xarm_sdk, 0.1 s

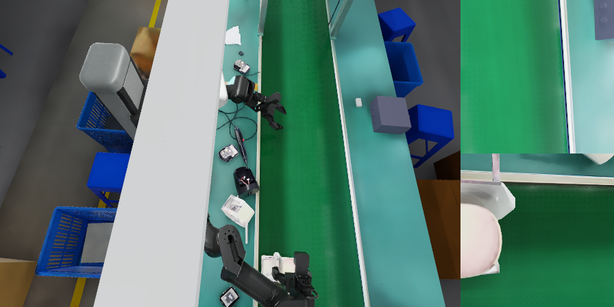R 458 -531 222, 1 34 -94, 100 -1 0, 91. L 481 223 138, 80 -14 -58, -17 -99 1, 92. Camera 214 -514 1368, -3 39 -92, 100 7 0
right.set_servo_cartesian([457.7, -530.8, 222.3, 179.9, -19.8, 89.5])
right.set_gripper_position(841)
left.set_servo_cartesian([480.5, 223.0, 138.0, 179.3, -54.3, -8.9])
left.set_gripper_position(850)

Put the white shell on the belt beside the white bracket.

right.set_servo_cartesian([456.3, -533.0, 233.5, 180.0, -19.8, 89.7])
right.set_gripper_position(850)
